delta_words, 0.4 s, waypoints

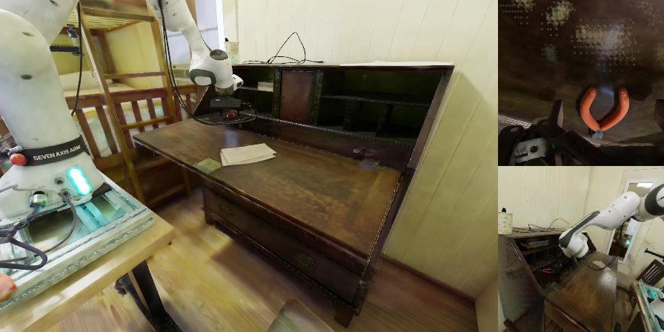R -105 268 1088, 4 83 55, -100 0 7, 88. Camera 282, -1 47 88, 100 2 0

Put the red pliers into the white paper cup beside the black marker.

R right 1 down 1 away 1 tipaway 0
